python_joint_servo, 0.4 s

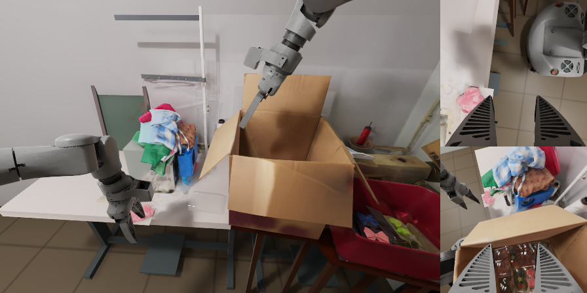R joints 82 -25 -129 -67 77 -46 65, 611 -80 416, 12 38 -92, 93 -38 -4, 85. L joints -30 77 98 -121 -8 46 -65, 437 307 77, 1 -6 -100, -100 -5 -1, 85. Base. Camera 49 28 662, 84 -3 -54, -3 -100 1
right.servo_j([1.423, -0.435, -2.253, -1.178, 1.337, -0.810, 1.128])
right.gripper.move(0.085)
left.servo_j([-0.527, 1.337, 1.718, -2.114, -0.148, 0.799, -1.138])
left.gripper.move(0.085)
base.move(0.000, 0.000, 0.000)

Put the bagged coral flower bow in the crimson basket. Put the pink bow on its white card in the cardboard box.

base.move(0.010, 0.001, 0.005)
